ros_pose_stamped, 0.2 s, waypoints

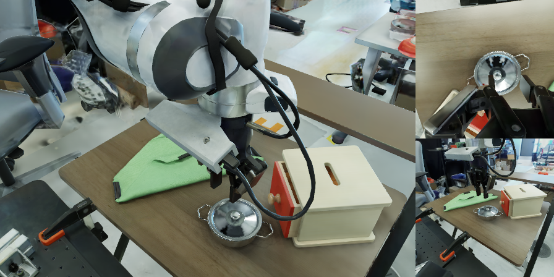R 513 -55 124, -2 -3 -100, 0 100 -2, 41. Camera 217 -325 557, 53 56 -63, 73 -69 0
pose: {position: {x: 0.5127, y: -0.0553, z: 0.1238}, orientation: {x: 0.001, y: -1.000, z: 0.013, w: 0.009}}
gripper: {position: 0.0413}

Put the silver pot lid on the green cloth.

pose: {position: {x: 0.5315, y: -0.0602, z: 0.0912}, orientation: {x: 0.005, y: -1.000, z: 0.007, w: 0.004}}
gripper: {position: 0.0417}
